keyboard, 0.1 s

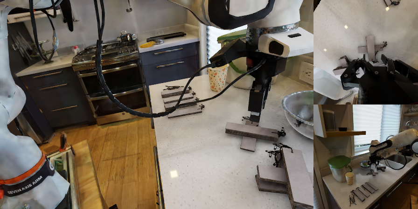R 225 284 380, 0 100 0, 60 0 80, 64. Camera 369, -8 49 87, 99 17 0

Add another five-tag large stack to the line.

> a2 f8 w2 x1
